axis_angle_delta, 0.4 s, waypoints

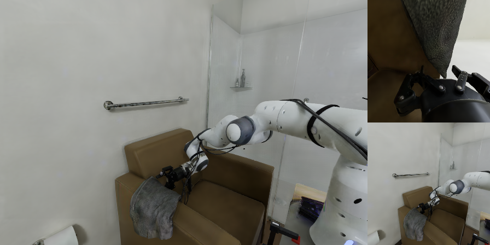R 712 73 -91, 23 96 -14, 4 13 99, 88. Camera 123 541 424, 64 -74 -21, -75 -66 2

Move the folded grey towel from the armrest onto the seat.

position: -1.6 -6.6 1.0; rotation: -0.36 0.11 0.93 0.2; gripper: 8.8
